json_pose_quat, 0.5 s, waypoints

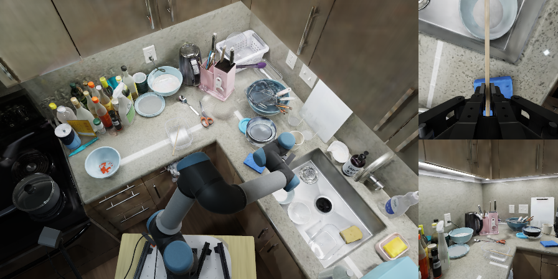R 478 -439 76, 8 9 -99, -75 66 -1, 6. Camera -182 -126 1450, 51 0 -86, 0 -100 0
{"arm": {"position": [0.478, -0.439, 0.076], "rotation": [0.057, -0.414, 0.908, 0.023], "gripper": 0.006}}

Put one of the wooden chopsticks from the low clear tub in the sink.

{"arm": {"position": [0.390, -0.632, 0.027], "rotation": [0.047, -0.397, 0.916, 0.021], "gripper": 0.000}}
